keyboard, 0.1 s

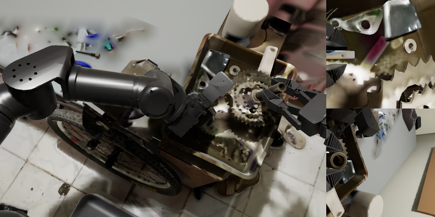R 272 611 252, -59 41 69, 75 -1 66, 29. L 143 804 268, 35 86 37, 67 5 -74, 30. Camera 1569, 1 95 31, 100 -1 0

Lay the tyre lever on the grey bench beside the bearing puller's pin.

R> x29 L> x30
